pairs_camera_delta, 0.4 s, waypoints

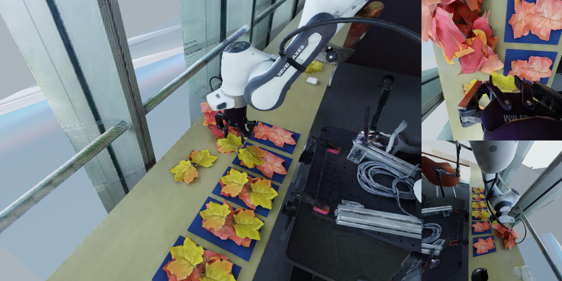R 86 -6 900, 5 71 70, 89 28 -36, 63. Camera 682, 0 -73 -68

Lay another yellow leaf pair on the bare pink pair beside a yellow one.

position x=+39 y=+9 z=+7 rotation rx=+2.3 ry=-15.0 rz=-15.7 grip=-21
